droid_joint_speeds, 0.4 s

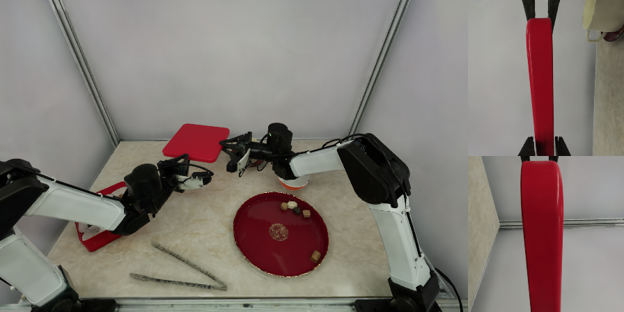R joints 35 127 83 45 -39 -90, 431 36 213, 27 96 0, 0 0 100, 15. L joints -44 92 33 58 -24 88, 362 152 210, 94 -33 -2, -3 -2 -100, 15. Camera -166 0 666, 77 0 -64, 0 -100 -1

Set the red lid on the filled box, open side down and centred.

[0.01, -0.02, -0.01, -0.03, 0.02, -0.02, 0.56, 0.00, 0.00, 0.00, 0.00, 0.00, 0.00, 1.00]
